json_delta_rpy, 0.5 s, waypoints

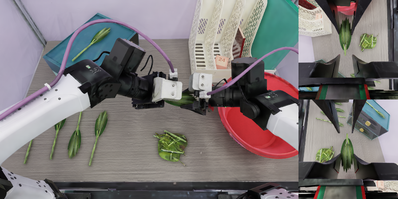R 290 -95 197, 23 89 -40, 94 -11 31, 42. L 286 -8 214, 17 -72 -68, -94 8 -32, 40. Camera -7 4 707, 50 2 -86, 1 -100 -2

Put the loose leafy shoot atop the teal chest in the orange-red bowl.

{"right": {"position": {"x": -7.0, "y": -160.5, "z": 7.0}, "rotation": {"roll": -12.0, "pitch": 15.3, "yaw": -34.4}, "grip": 0.41}, "left": {"position": {"x": 104.2, "y": 170.8, "z": 18.9}, "rotation": {"roll": -1.7, "pitch": 9.7, "yaw": 33.6}}}
